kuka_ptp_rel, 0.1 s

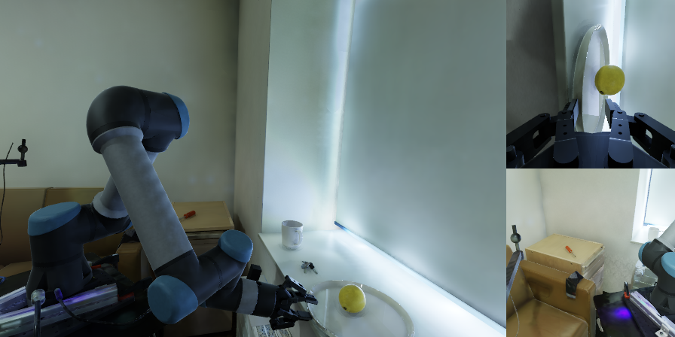R joints -264 -49 103 -29 49 73, 359 -603 112, 72 -61 -31, 24 -20 95, 36. Camera -195 -844 549, 79 60 -13, 61 -79 2

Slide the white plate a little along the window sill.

PTP_REL {A1 0.15, A2 0.13, A3 -0.29, A4 0.11, A5 0.14, A6 0.08}
